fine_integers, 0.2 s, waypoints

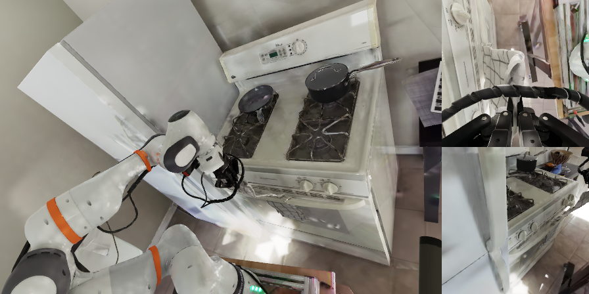R 295 -39 130, -6 -1 -100, -97 21 6, 6. Camera -97 -489 735, 58 57 -59, 26 -81 -53
29530,-3940,13041,19352,-24039,-515,624

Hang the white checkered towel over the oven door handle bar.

34787,-4367,19159,20340,-24582,862,0
